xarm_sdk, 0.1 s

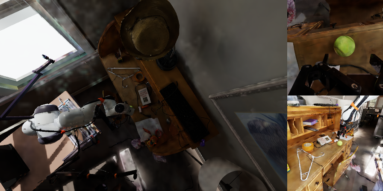R 518 -284 108, 8 -3 -100, 38 93 0, 83. Camera 595 -426 1302, 10 12 -99, 74 -67 0
arm.set_servo_cartesian([517.9, -283.6, 108.1, 180.0, 4.9, 157.8])
arm.set_gripper_position(838)

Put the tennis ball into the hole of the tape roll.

arm.set_servo_cartesian([519.2, -284.4, 93.9, 180.0, 4.9, 157.8])
arm.set_gripper_position(837)
